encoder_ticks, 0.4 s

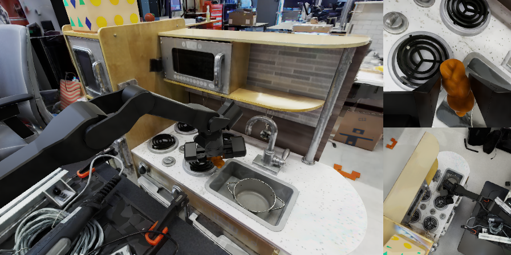R joints -8 164 130 -30 -15 -44, 612 -38 65, 45 20 -87, 61 -78 14, 38. Camera 189 -314 513, 63 56 -54, 65 -76 -4
1961,3915,3525,1708,1880,1543,38

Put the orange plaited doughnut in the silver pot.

1902,3929,3529,1765,1969,1827,33
